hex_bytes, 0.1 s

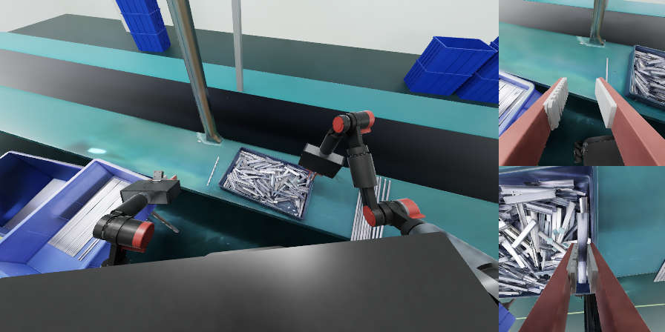R 265 625 386, 0 100 0, 88 0 -48, 9. L -303 552 335, 1 61 79, 100 -1 -1, 30. Base. Head -6 54. Camera 743, 0 81 58, 100 0 0

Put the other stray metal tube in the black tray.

81771F8718057F1845FFF8008008008008008009338008007FC800800
